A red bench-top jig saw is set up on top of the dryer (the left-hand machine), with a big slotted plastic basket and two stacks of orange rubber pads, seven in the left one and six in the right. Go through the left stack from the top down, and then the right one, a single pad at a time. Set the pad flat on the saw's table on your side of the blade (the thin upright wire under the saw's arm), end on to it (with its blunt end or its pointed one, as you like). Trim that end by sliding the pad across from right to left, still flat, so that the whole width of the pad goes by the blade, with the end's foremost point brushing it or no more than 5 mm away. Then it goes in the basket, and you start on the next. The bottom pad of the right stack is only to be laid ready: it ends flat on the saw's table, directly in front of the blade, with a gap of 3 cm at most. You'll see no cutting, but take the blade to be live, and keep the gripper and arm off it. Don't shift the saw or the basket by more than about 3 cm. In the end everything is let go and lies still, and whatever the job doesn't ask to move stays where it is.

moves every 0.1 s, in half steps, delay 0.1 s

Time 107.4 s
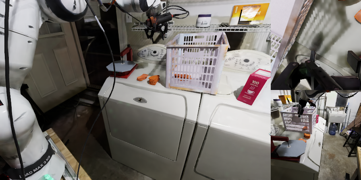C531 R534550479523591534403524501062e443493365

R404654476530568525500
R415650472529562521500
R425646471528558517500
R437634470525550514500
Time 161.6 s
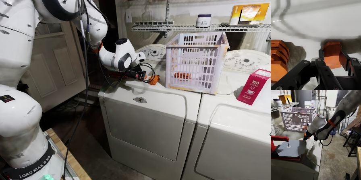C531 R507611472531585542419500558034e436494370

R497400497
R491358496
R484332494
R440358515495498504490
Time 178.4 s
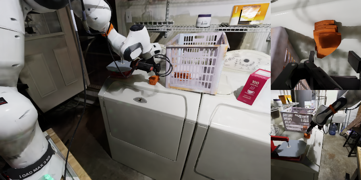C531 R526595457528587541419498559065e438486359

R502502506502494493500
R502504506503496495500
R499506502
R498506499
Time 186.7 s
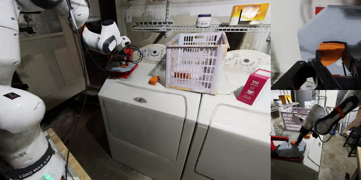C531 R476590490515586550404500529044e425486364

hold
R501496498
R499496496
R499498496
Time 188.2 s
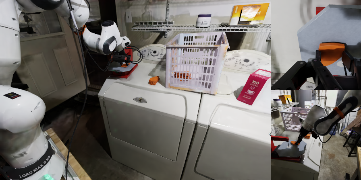C531 R477591490515586549404500529044e425486365

R490500488
R490500488
R493498490
R493498490
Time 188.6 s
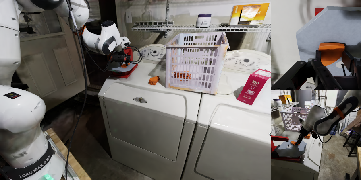C531 R476591490515586549404500529044e425486365

R493498490
R493500490502498499490
R493500490
R491500492
R493500496
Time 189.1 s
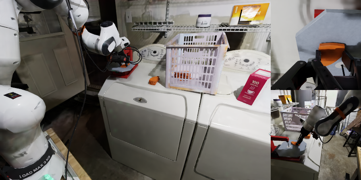C531 R476591489516585550404501529044e425486364

R491500498
R491500498
R492500500
R492500500
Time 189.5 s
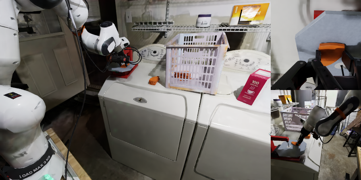C531 R475591489516585550404501529044e425485364

R492500500
R486504502
R480506504501496502490
R474504505
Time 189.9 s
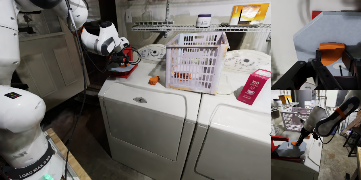C531 R474591489515585550404500529044e424485364

R473502508500494500490
R473502508500494500490
R473502508500494500490
R473502508
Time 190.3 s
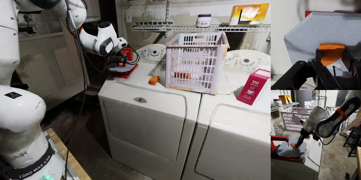C531 R470592490514585551404500527044e424485364

R473502508498494501490
R473502508
R473502506
R473504506498496501490
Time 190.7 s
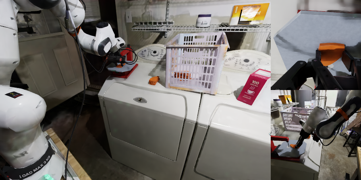C531 R467592491513585551403500525044e423485365

R474504505498496501490
R474504505
R474504505498496501490
R473504508
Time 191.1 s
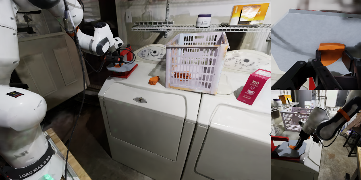C531 R463592493512585551403500523044e422485365

R473504508498496499490
R479504506
R485504504
R493492491
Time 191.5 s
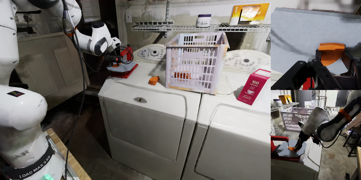C531 R459592494510585551402499521044e421485365

R497482482
R508462462497498497490
R513446444495496497490
R536428423493490496490
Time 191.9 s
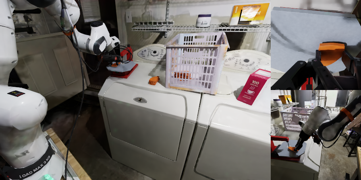C531 R458589493511585552402499521044e420484362

R554416405490484493490
R583402399487476491490
R600392399487472489490
R615386407486466487490
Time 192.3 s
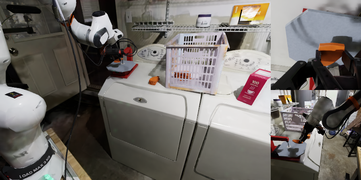C531 R467577482511586550401503515044e420478352

R625382414486462487490
R635384428487458485490
R646384442487456483490
R654388456486452479490
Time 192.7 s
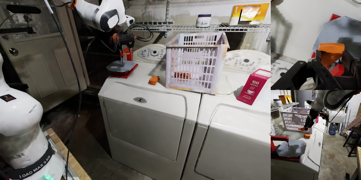C531 R486559468509588547401511499044e421474341

R659394467485450477490
R668400477485450475490
R677408485484450473490
R688420494484450471490
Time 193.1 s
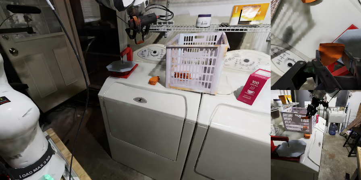C531 R508541459510589544406523476044e425474340

R698430500483450470490
R701444505482452468490
R701456511482452466490
R694476517481454464490
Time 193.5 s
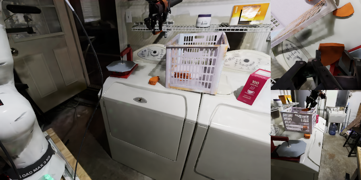C531 R530530455514590542416533457044e433478346

R687492521483456463490
R671520524483458463490
R659542525481460462490
R635574530481462464490
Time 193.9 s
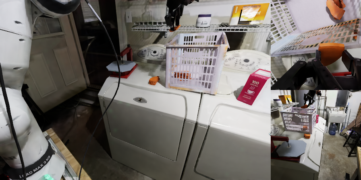C531 R557526455523589540436544437044e449491356

R617596531480462466490
R593624534479460471490
R578642534478460473490
R560658527475458478490
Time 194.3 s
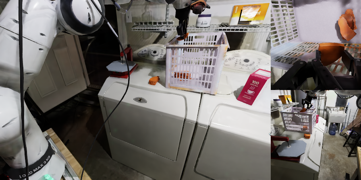C531 R571540459528589536456546423044e458504363

R547666520474458482490
R535664507472458489490
R527658494473460493490
R522636483474464497490e543580506
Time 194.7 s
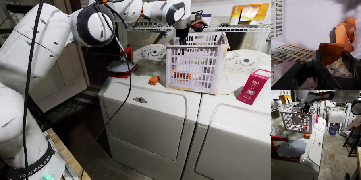C531 R574565461526592530475536410044e463513367

R519616474477468500490
R519582474482474503490
R518558470487480504490
R516534477490488503490
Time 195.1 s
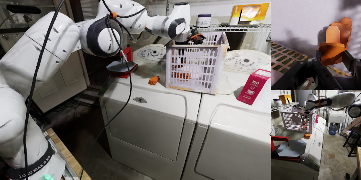C531 R574581459521595524489526404044e466520368

R514520484494492502490
R512512490496494501490
R510510493
R512510490
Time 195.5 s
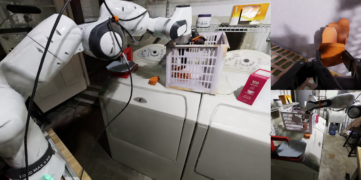C531 R575583458520595523492525403044e467522367

R512512490
R514510492
R512504497
R509496502
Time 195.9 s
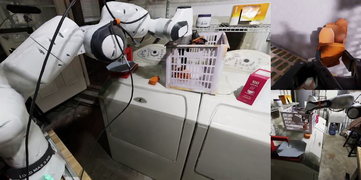C531 R575585456519596522493523403044e468524367

R504494501
R502496501
hold
hold
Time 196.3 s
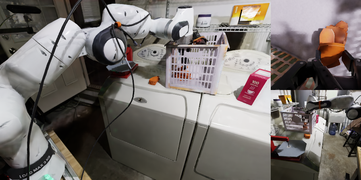C531 R577585456520596522494523403044e469525367

hold
R496498501
R496498499
R496500501
R496500499
R496498499
R496500499
R496500499500500500514
R496500499500500500514
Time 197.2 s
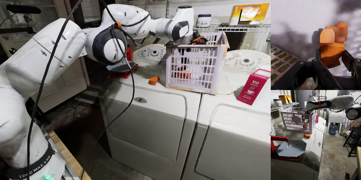C531 R577585457520596522494523403044e469526367

R498500499500502500514
R498498499500502500509
hold
R499496498
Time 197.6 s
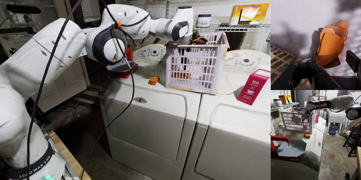C531 R576585457519596522494523403058e469525367

hold
hold
hold
hold
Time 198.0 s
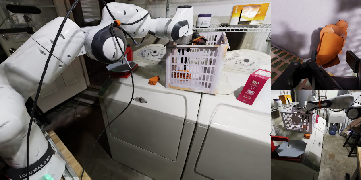C531 R576585456519596522494523403058e469524367

hold
R505478509503508497500
R506454519507514496500
R505418526514524492500
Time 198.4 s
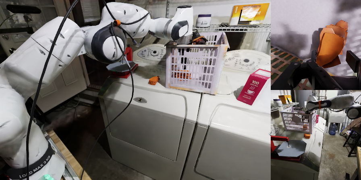C531 R576584457520595522492524403058e468524367

R504390528518530491500
R498368523521538494500
R490358515523542500500
R479356508524546504500
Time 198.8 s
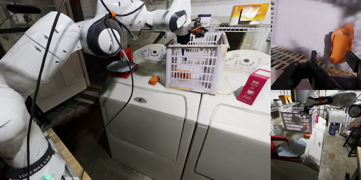C531 R577568461529592527478533408058e466519367

R471358502523548508500
R454370501521550515500
R441380498520552519500
R422402504517556524500
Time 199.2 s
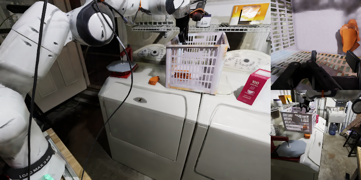C531 R574545462535589530456544421058e461510366

R409420507514558527500
R390454515514562534500
R376480519514564535500
R364516520517566537500
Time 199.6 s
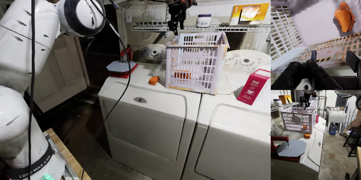C531 R562532464533590529430544443058e455503366

R354540515521568536500
R352568505524568535500
R351588495528568534500
R361614479532566530500
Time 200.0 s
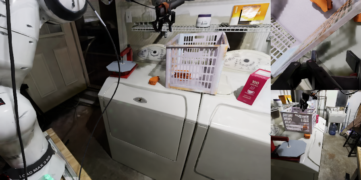C531 R544536469529592528410536477058e444493363

R372636466532566530500
R392662450531562529500
R409676445532560526500
R442668444533554522500
